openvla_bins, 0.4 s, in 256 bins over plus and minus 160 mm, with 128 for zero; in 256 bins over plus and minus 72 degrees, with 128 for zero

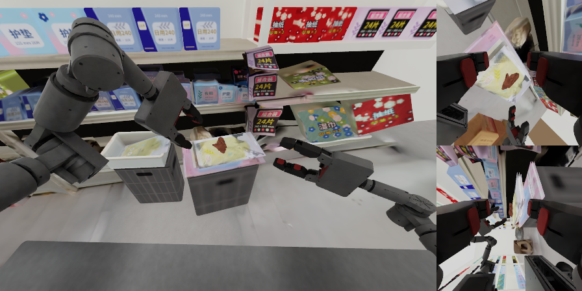R 281 34 667, -84 -34 42, 3 74 67, 106. L -119 -59 684, 24 29 93, 40 -90 18, 106. Base. Camera 1051, 0 -73 -68

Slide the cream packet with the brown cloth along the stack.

128 128 128 128 128 128 255 128 128 128 128 128 128 255 131 121 128
